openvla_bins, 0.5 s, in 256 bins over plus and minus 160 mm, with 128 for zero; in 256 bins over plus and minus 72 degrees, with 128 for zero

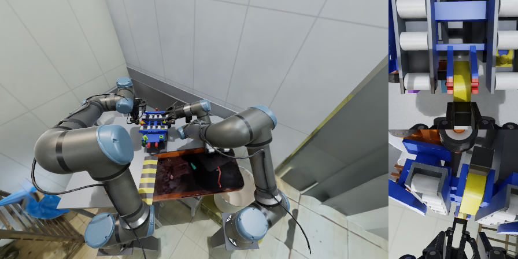R -208 -79 1008, -91 22 35, 5 90 -43, 40. L -384 -53 1031, -5 62 78, 5 78 -62, 21. Camera 951, 2 -63 -77

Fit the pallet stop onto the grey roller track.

128 128 128 128 128 128 117 128 128 128 128 128 128 119
